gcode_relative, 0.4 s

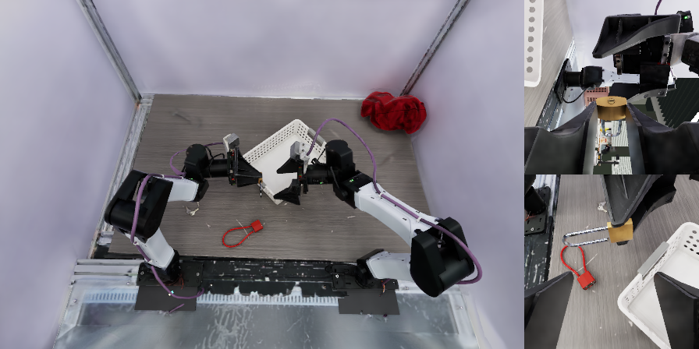R 239 -29 186, 7 97 -24, 99 -10 -12, 88. L 260 34 185, 8 -100 -1, 2 -1 100, 30. Camera -138 22 933, 48 0 -88, 1 -100 1

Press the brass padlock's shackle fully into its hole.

T1 G91 G1 X-2.4 Y7.1 Z7.3 A6.0 B-3.0 C4.0 S89.0
T2 G91 G1 X-0.4 Y-2.0 Z-0.5 A-0.2 B0.2 C-0.3 S0.0
